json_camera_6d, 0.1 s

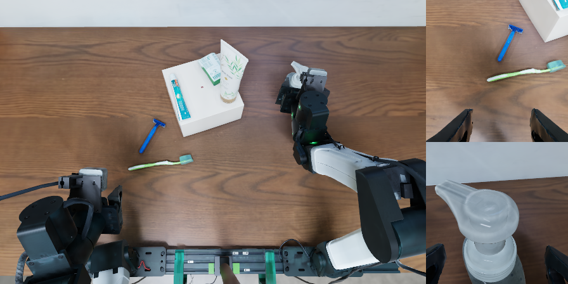R 243 -162 756, 14 -78 61, 99 14 -4, 72. L -221 104 575, 2 -45 89, 100 3 -1, 45. Camera 788, 0 -32 -95
{"right": {"position": [0.243, -0.162, 0.756], "rotation": [0.053, -0.609, -0.791, 0.989, 0.143, -0.044], "gripper": 0.072}, "left": {"position": [-0.221, 0.104, 0.575], "rotation": [0.027, -0.891, -0.453, 0.999, 0.032, -0.005], "gripper": 0.045}}

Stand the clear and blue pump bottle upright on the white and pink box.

{"right": {"position": [0.245, -0.177, 0.767], "rotation": [0.037, -0.608, -0.793, 0.991, 0.127, -0.051], "gripper": 0.073}, "left": {"position": [-0.222, 0.104, 0.575], "rotation": [0.026, -0.891, -0.453, 0.999, 0.033, -0.006], "gripper": 0.046}}
